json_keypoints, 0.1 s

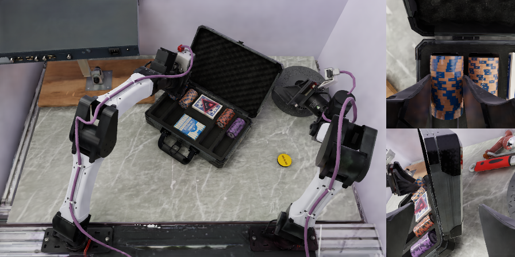R 447 -341 161, 83 56 -2, 42 -63 -66, 84. L 521 14 71, 57 -42 -71, -59 -81 1, 40. Camera -180 -10 958, 51 -3 -86, -1 -100 2
{"right": {"points": [347.7, -409.0, 163.0, 425.1, -308.6, 195.3, 468.5, -374.2, 126.7]}, "left": {"points": [452.1, 64.3, 156.0, 503.2, -10.0, 71.5, 538.1, 38.3, 71.1]}}

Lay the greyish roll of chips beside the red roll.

{"right": {"points": [347.7, -409.0, 162.9, 424.9, -308.3, 195.5, 468.7, -374.4, 126.6]}, "left": {"points": [450.8, 66.0, 151.2, 504.2, -1.5, 64.5, 531.1, 36.0, 64.1]}}
